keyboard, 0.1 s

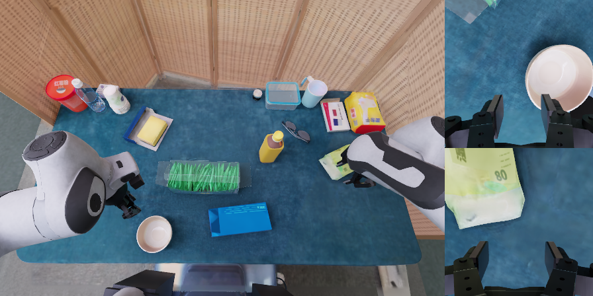R 422 729 201, -12 99 -1, 23 2 -97, 50. L -254 664 86, 11 98 -17, 56 -20 -80, 34. Camera 841, 1 93 37, 100 -1 0

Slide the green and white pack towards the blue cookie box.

R> d11 r1 w6 L> x1
